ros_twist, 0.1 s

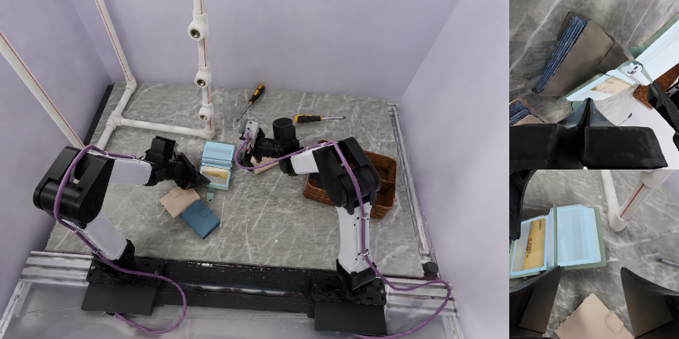R 401 33 78, 26 92 -28, 95 -20 22, 80. L 302 131 32, 44 -52 -73, 49 -55 68, 0. Camera -180 -46 910, 52 2 -85, 7 -100 2

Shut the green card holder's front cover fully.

right_twist: {linear: {x: -0.001, y: -0.001, z: -0.004}, angular: {x: 0.00, y: 0.00, z: 0.00}}
right_gripper: {position: 0.080}
left_twist: {linear: {x: 0.000, y: 0.000, z: 0.000}, angular: {x: 0.00, y: 0.00, z: 0.00}}
left_gripper: {position: 0.000}
